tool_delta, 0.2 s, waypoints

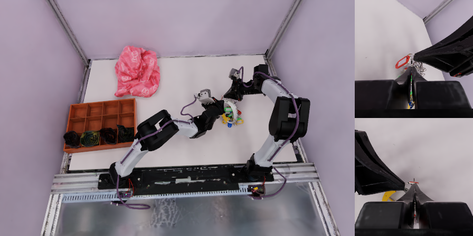R 245 836 570, -84 49 25, 31 4 95, 2. L 224 850 543, 39 12 91, 69 -70 -20, 2. Camera 947, 0 89 47, 100 0 0

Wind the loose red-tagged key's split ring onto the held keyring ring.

R505517494498502497498 L503508502501501500498
